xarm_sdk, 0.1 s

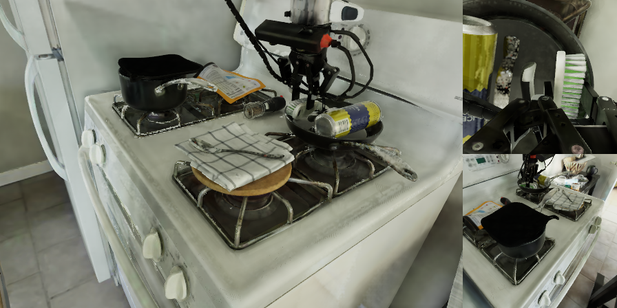R 753 18 97, 9 -1 -100, -12 99 -2, 36. Camera 228 -377 351, 54 65 -53, 79 -62 4
arm.set_servo_cartesian([753.4, 18.1, 96.6, -178.9, 5.2, -173.3])
arm.set_gripper_position(345)

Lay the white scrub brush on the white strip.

arm.set_servo_cartesian([758.1, 20.9, 94.6, -180.0, 6.1, -173.9])
arm.set_gripper_position(346)
